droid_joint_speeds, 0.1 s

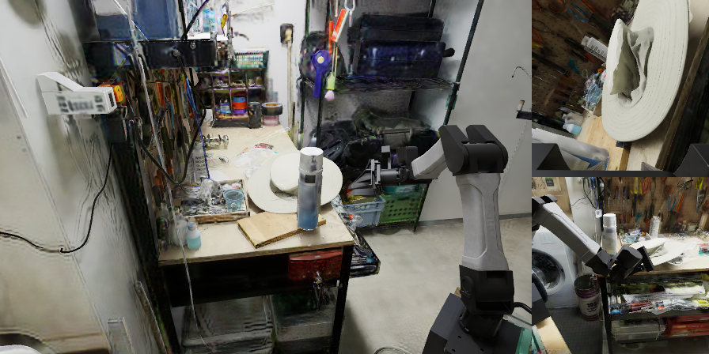R joints -46 122 75 15 -66 25, 432 -215 88, 90 39 -22, 6 -59 -80, 40. Camera 13 612 591, 64 -63 -45, -71 -70 -2

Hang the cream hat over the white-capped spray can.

[-0.07, 0.62, 0.36, 1.00, -0.18, 0.97, 0.46]
